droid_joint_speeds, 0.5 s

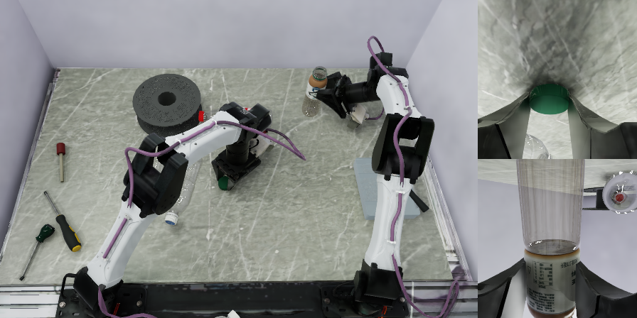R joints -9 147 129 -55 -52 113, 569 -244 100, 31 74 -59, -92 39 1, 42. L joints -43 138 117 -69 0 5, 319 16 13, 0 1 -100, -74 -68 0, 38. Camera -176 13 948, 52 -3 -86, -2 -100 2

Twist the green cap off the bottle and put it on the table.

[0.00, -0.02, -0.02, 0.01, 0.05, 0.00, 0.00, 0.00, -0.01, -0.01, 0.00, -0.01, 0.00, 0.28]
